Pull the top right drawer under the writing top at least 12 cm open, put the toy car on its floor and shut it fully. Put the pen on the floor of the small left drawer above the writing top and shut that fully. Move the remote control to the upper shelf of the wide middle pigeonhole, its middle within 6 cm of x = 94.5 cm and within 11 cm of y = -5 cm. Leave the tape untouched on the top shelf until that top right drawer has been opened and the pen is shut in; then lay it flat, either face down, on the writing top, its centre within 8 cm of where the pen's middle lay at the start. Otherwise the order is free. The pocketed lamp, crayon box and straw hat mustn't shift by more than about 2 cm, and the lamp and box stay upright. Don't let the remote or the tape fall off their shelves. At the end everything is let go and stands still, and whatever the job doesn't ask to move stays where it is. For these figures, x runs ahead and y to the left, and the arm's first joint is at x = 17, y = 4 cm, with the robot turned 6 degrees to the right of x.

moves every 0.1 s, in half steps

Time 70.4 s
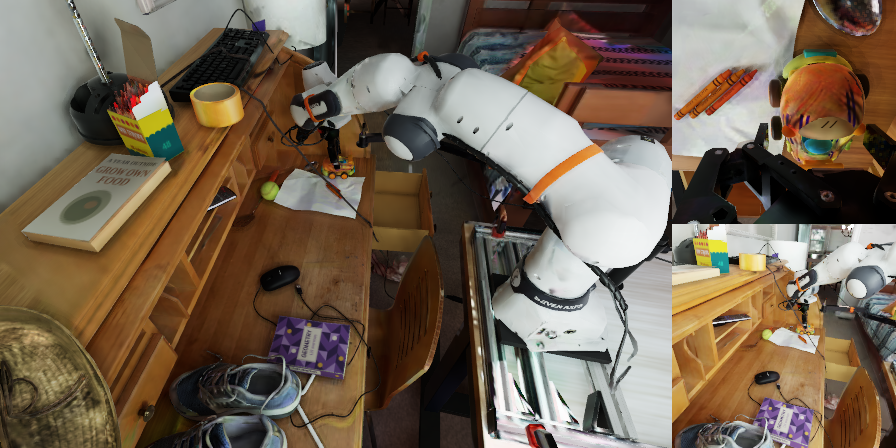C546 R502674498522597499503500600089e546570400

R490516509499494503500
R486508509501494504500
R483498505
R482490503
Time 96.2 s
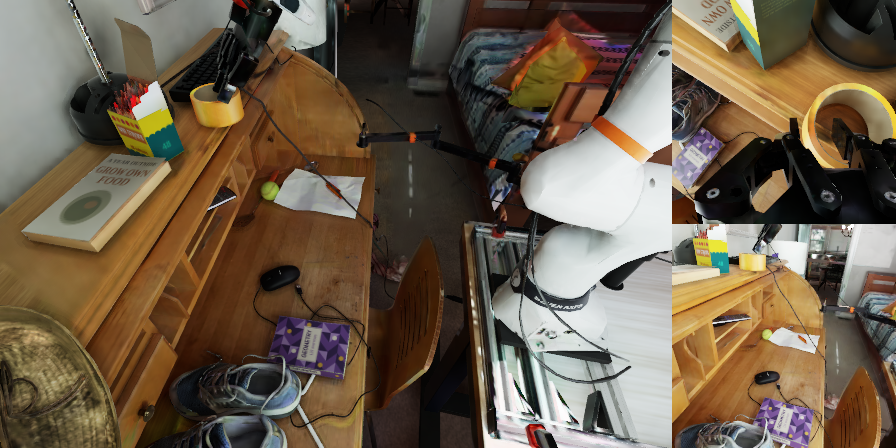C546 R445564397449582475457500590038e590498369

R489532491
R491528492
R494528494
R494528494
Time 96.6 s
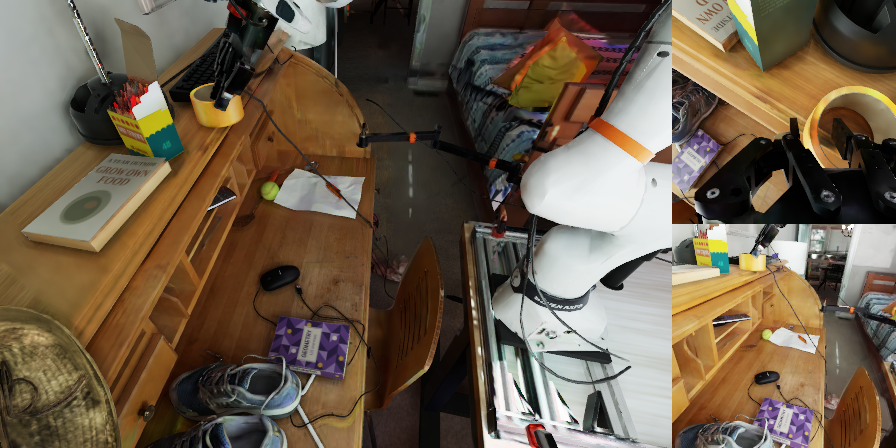C546 R444567396449582476457500590038e588498369

R494528494
R496524493
R498520494
R501516497
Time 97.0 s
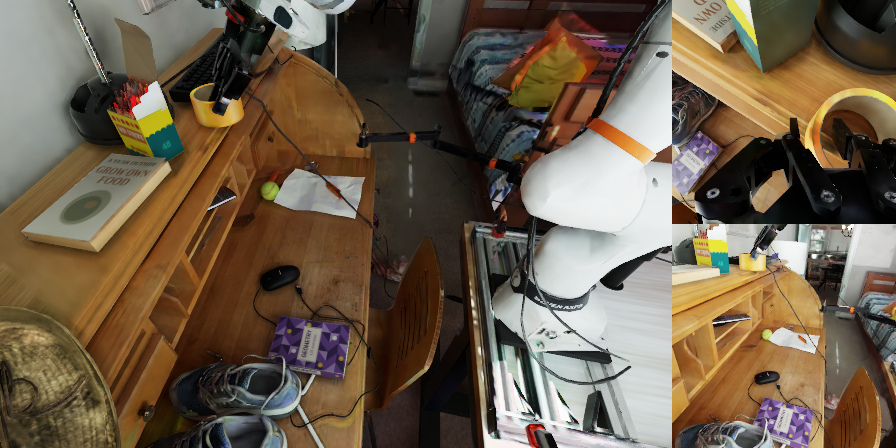C546 R443568396448582475457500590038e587499370

R502514499
R502514499
R502514499
R502512499
R502508499
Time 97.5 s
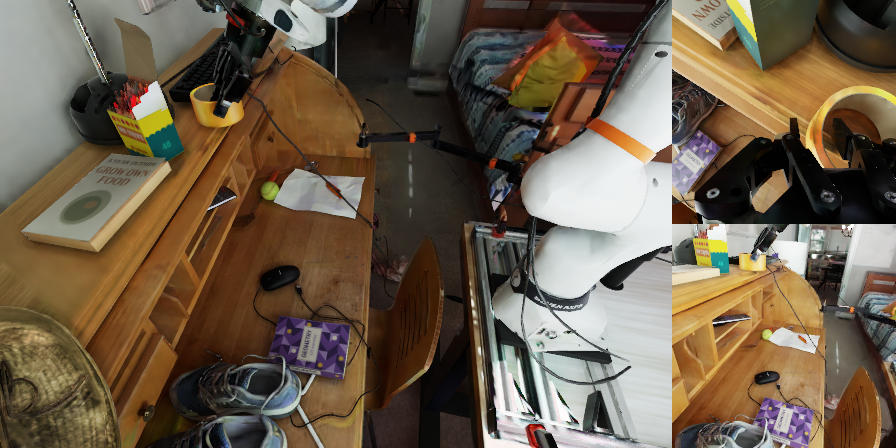C546 R443570396449582475457500590038e587499371

R502504499
hold
hold
hold
hold
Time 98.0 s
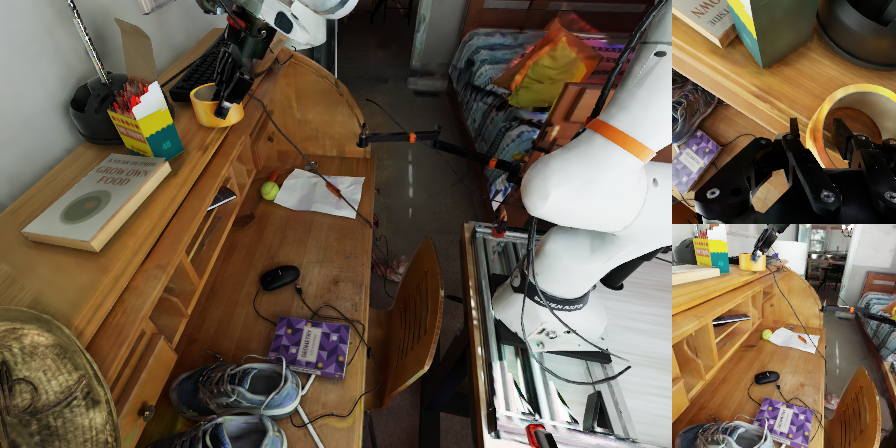C546 R443570396449582475456500590038e588499371

R499498498500500500462
R499498498500500500462
R499498498500500500465
R500498500501500502475
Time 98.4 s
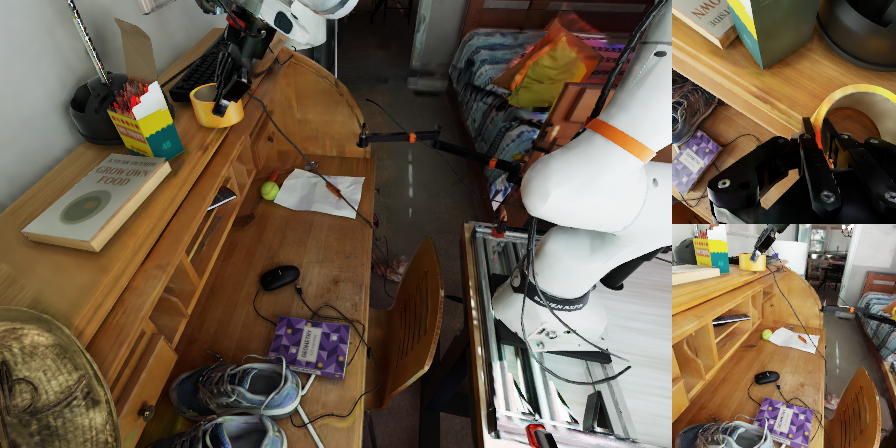C546 R443570395449582475456500590013e588499371

R500500500500500500486
R501500502500500500488
R503500501500500500488
R503500501500500500488
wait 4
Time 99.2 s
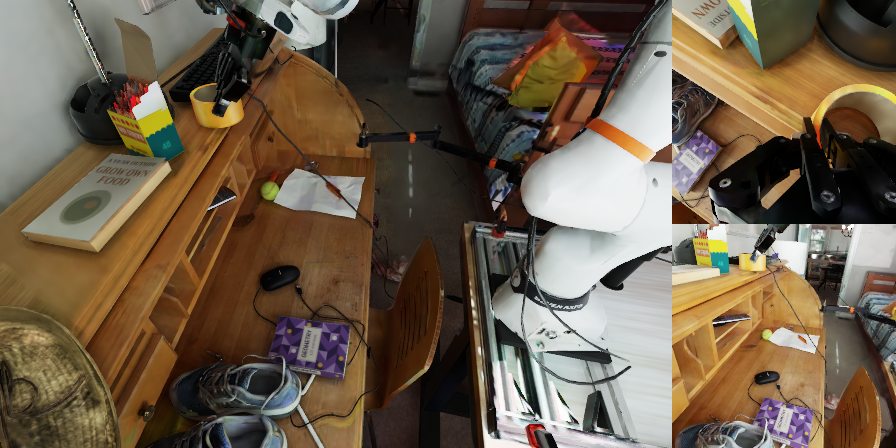C546 R443570396449582475457500590012e588499371

R506480498
R510460497499496498490
R522448497499490496490
R535444497496486493490
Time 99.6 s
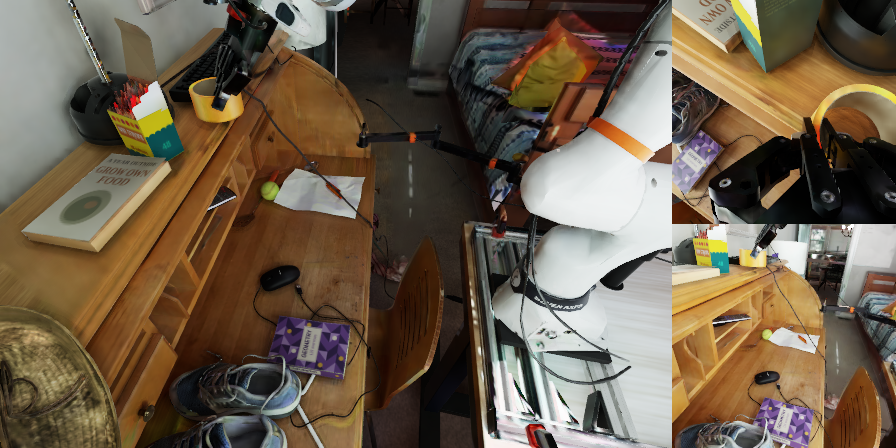C546 R444566395449582474455500590012e589499371

R549448502495478489490
R560454504494472487490
R578464507491462486490
R590472507489454485490
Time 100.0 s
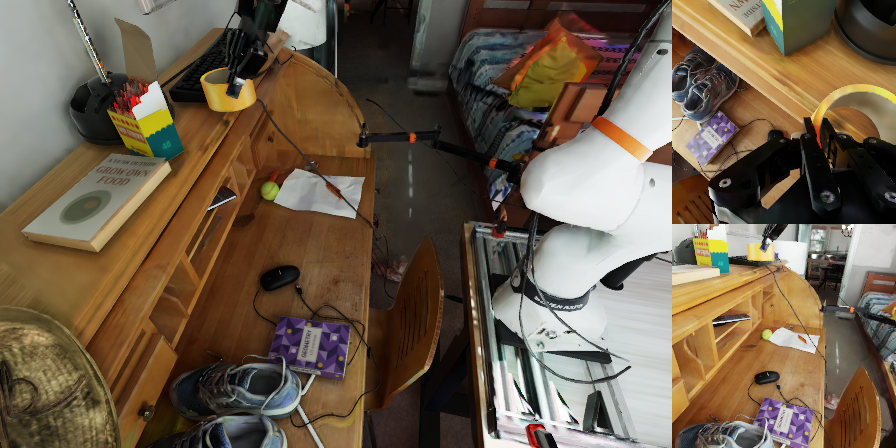C546 R453561396458585467446506584012e592499372

R569478506490462488490
R569492508489462491490
R576508508486460490490
R569512506488462489490e500516534
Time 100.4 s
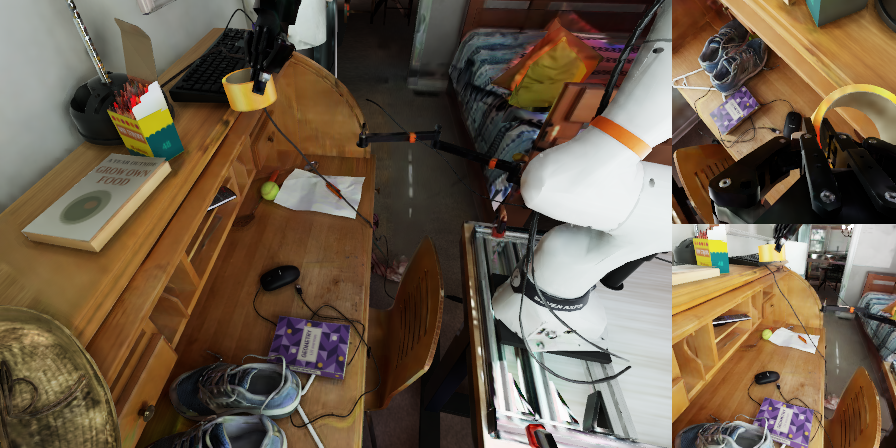C546 R464562398470585457434514574012e594501377

R564530503489468493490e503512524
R557546501491474497490
R558558497493476498490
R555574493494482500490
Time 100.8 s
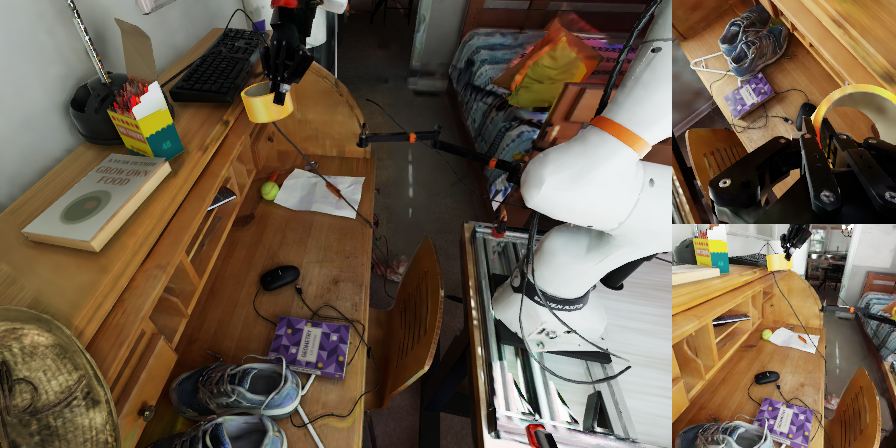C546 R472569399477584451427518566012e596502380

R552584492494488502490
R543588489495492504490
R528570489496494508490e513494489
R519570488497498509490e510492486
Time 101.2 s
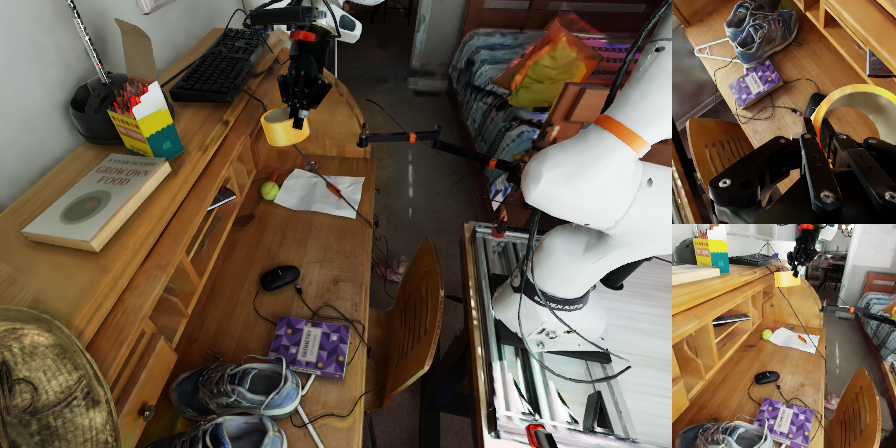C546 R479581399478583449426519564012e599502380

R514574485497502511490
R515586487499504511490
R513570488500502508490
R513574488500504508490
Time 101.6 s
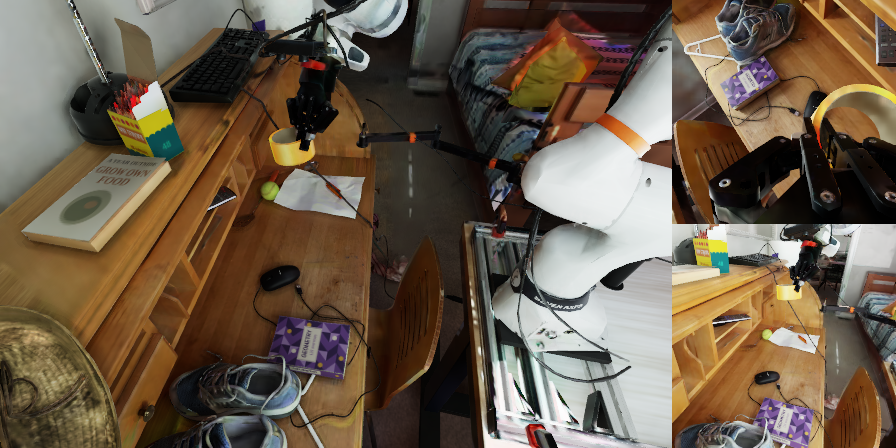C546 R481593398474582450427517566012e602502380

R509576489499506511490
R508586487500508513490
R509572489499506511490e501498497
R509574489499508511490e499502503
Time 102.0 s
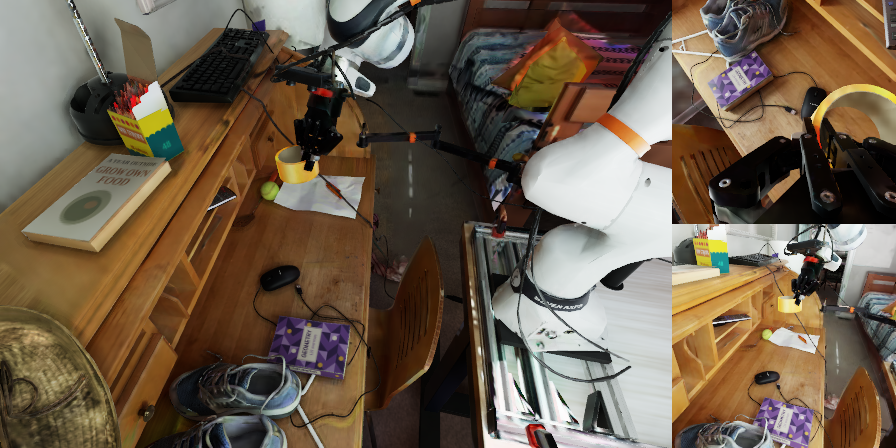C546 R483605396469582452430514570012e603502380

R510578493499508511490
R512588492500510513490
R510574491499506511490
R508576487499506509490
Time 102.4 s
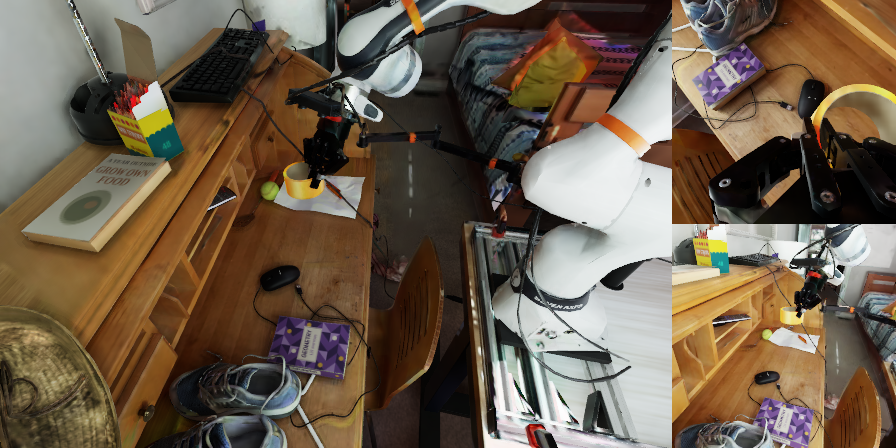C546 R485616396464582455433510574012e603503382

R507580487499506509490
R508588487499508511490
R507574487499506509490
R508576485499506509490
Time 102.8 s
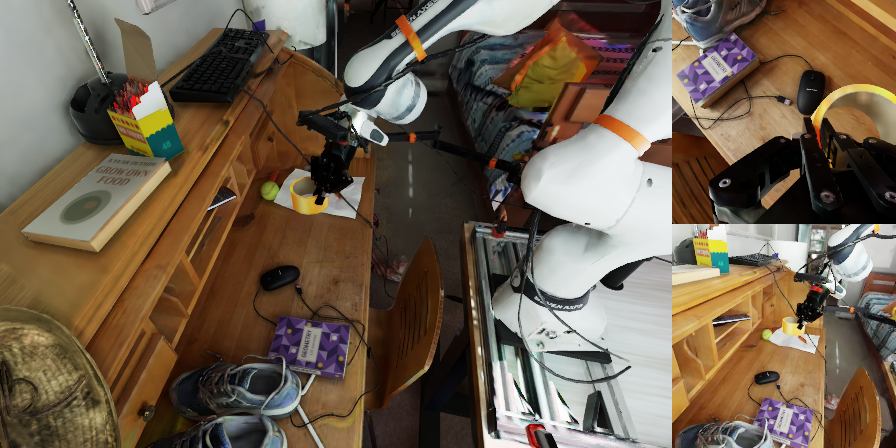C546 R488628395459581458437508577012e603506387

R510580486499506509490
R512590486499506509490
R510576486498504507490e482534543
R512580486500506506490e481538546
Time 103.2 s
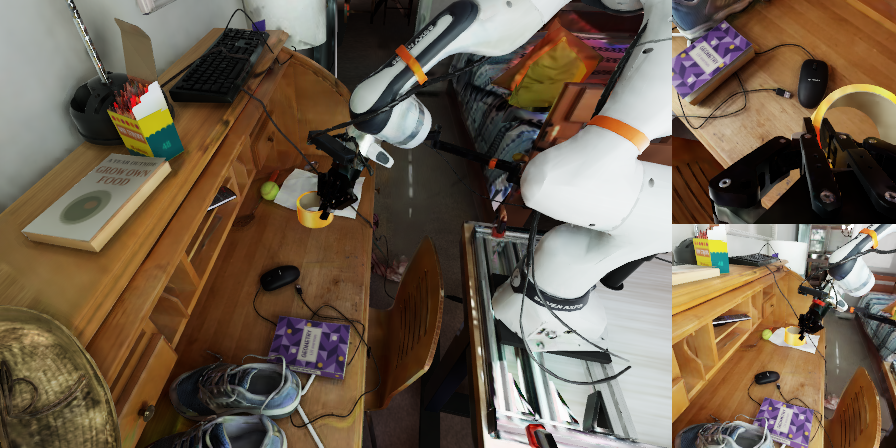C546 R490639394455580461440506580012e602510393

R515584487502506506490
R521594485503506503490
R519580486
R521584485501504502490
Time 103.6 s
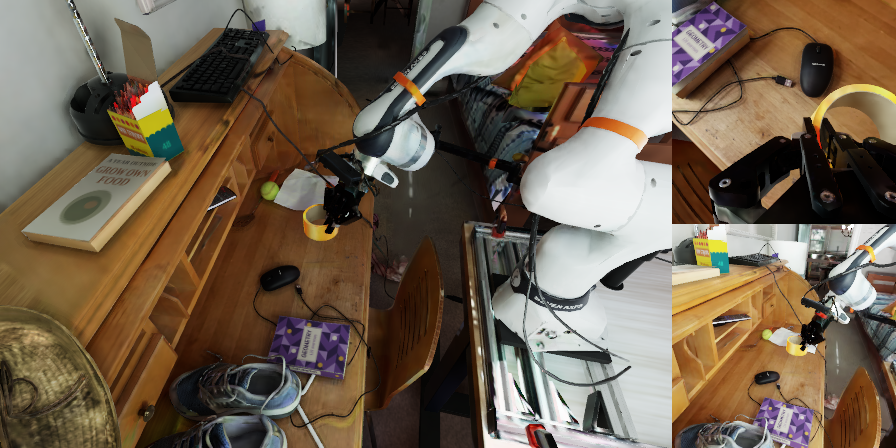C546 R493650392453581464443503582012e600516399

R521588487503504501490
R525596486503506501490
R522584485
R521578485503502501490
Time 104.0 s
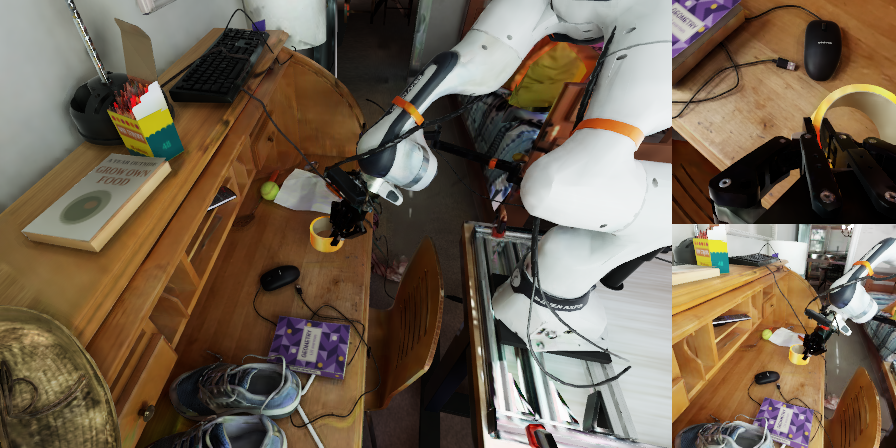C546 R497661391451581468447502585012e599523405

R519568488
R520564490504500499490
R517558488
R515550489
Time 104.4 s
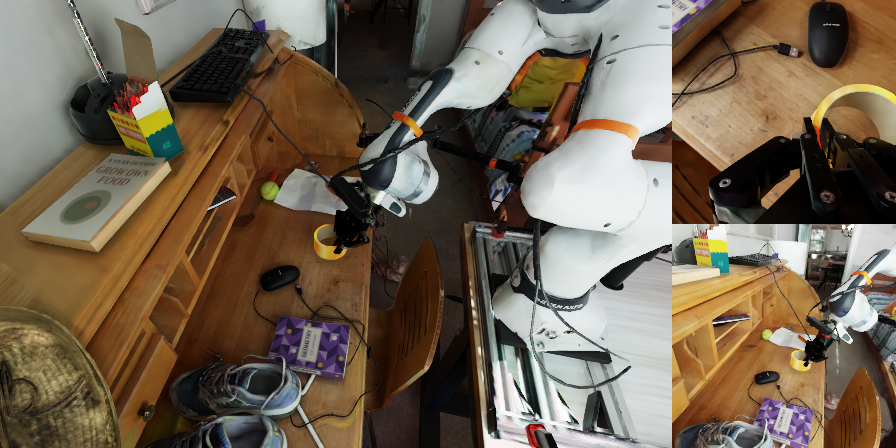C546 R499668391450581470449501586012e599530410

R514544491504498499490
R515540493
R515538493
R516538491
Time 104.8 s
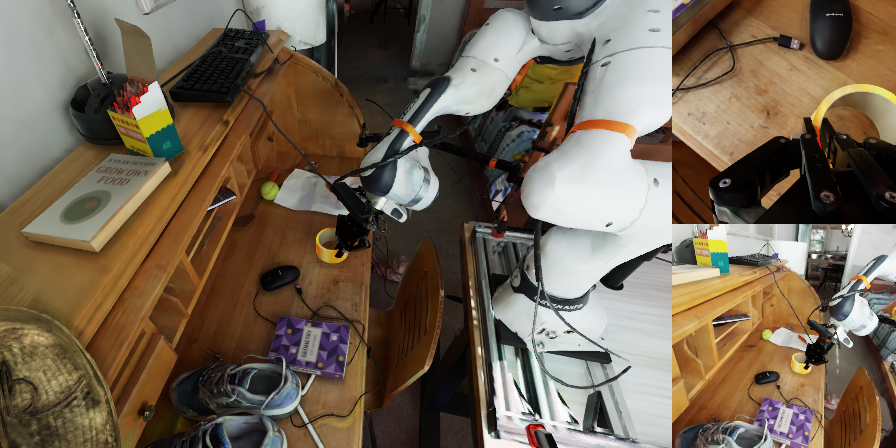C546 R500671390450581471451501587012e598533412

R516538491503496497490
R514534491503496497490
R512528492504494499490
R510524493504494499490
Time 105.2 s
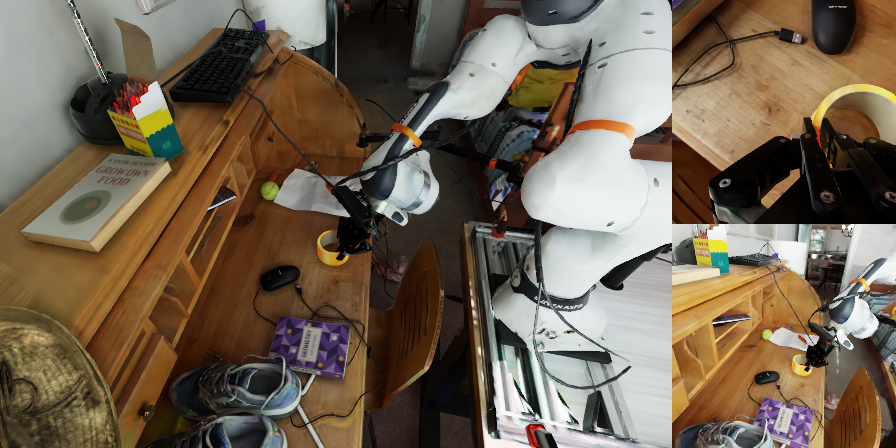C546 R500673390449581472452501587012e598535413

R508522493504494499490
R511520495501494497490
R510520493501494497490
R509516495501494497490
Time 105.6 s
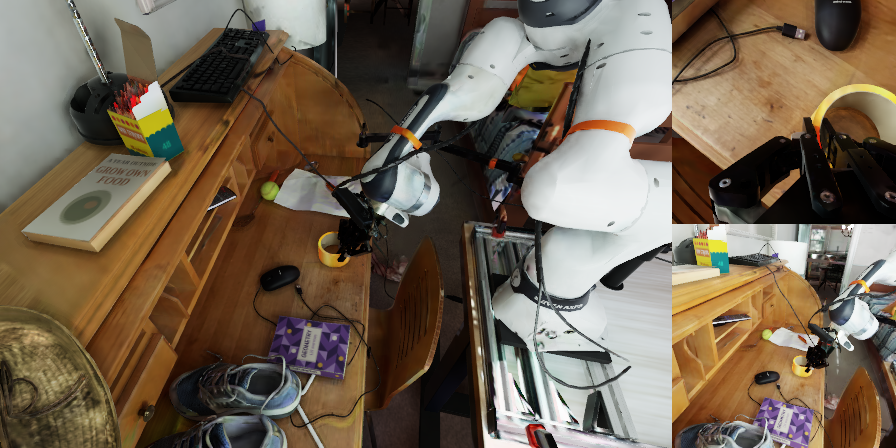C546 R501674389450582471450500587012e598536413

R503512497
R500506500
hold
hold
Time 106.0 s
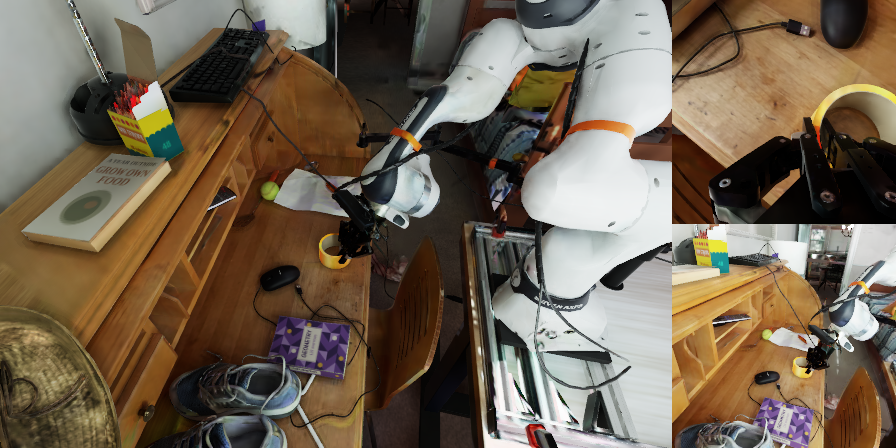C546 R502675389451582471449500586012e597536414

R499502503500500500524
R499502503500500500524
R499502503500500500523
R498500501500500500514
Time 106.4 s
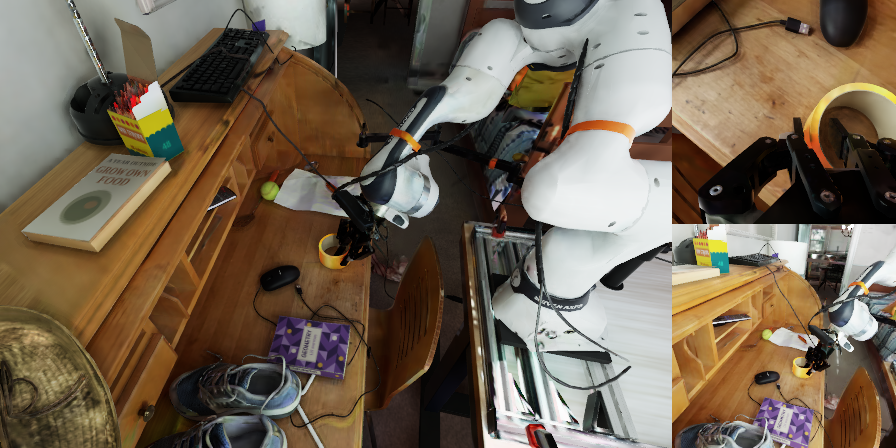C546 R502676389451582471449500586033e597536414

hold
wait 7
R506480500
R512462505
R517432507
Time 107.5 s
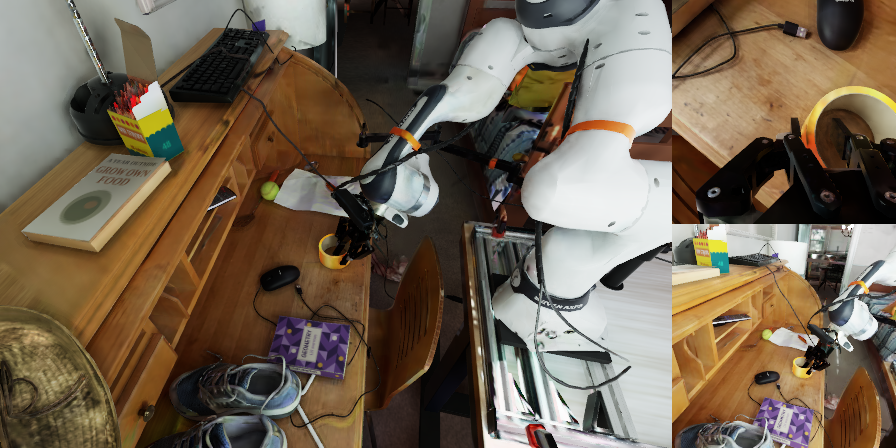C546 R501674390450582472449499586035e598535413

R528406510
R538386509
R549378508500500492500
R556378505498500488500
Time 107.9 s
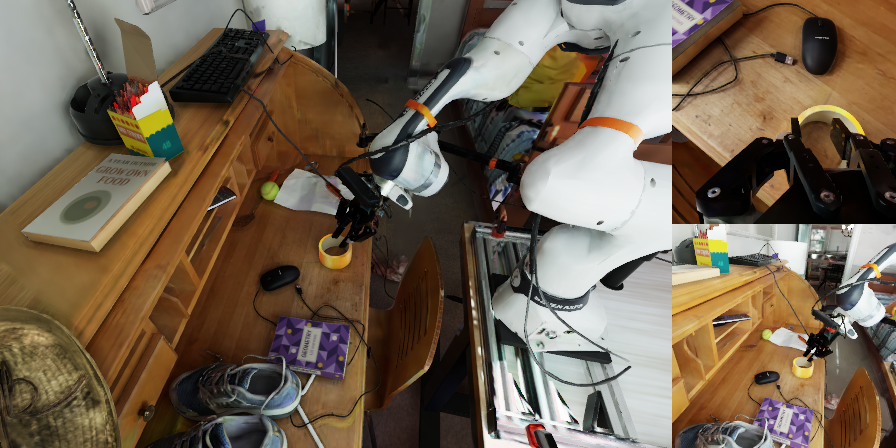C546 R501657393446579471449497586035e607524406

R560382504500500485500
R556424499502502485500
R549466495501502483500
R538498488500502485500
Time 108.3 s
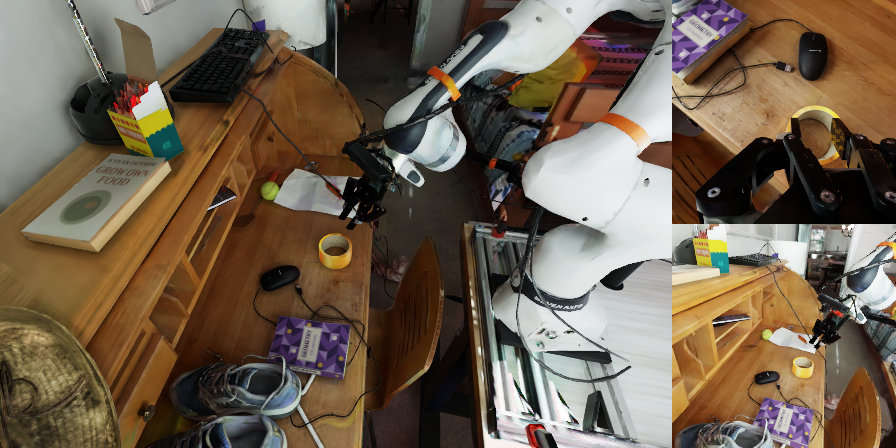C546 R505645394447580471448496585035e615512394

R523506486498502488500
R515504489497502490500
R512502492497504490500
R511502496498502492500
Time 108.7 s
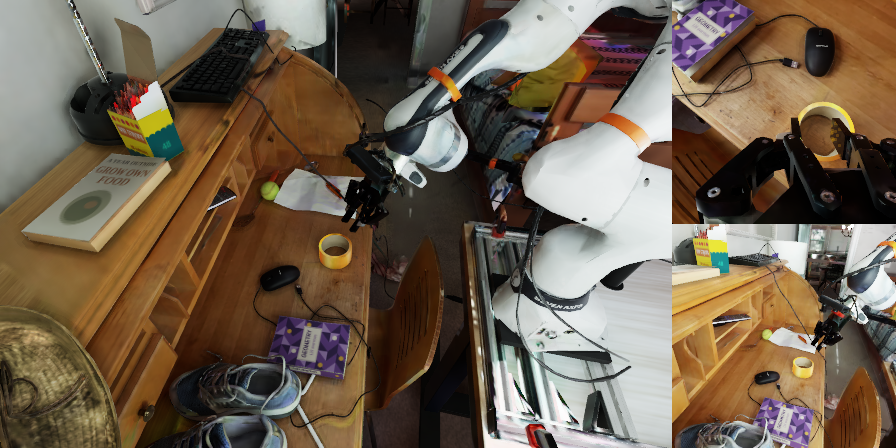C546 R507645393449581471449499586035e614511392

R508500500500502494500
R506500500
hold
hold
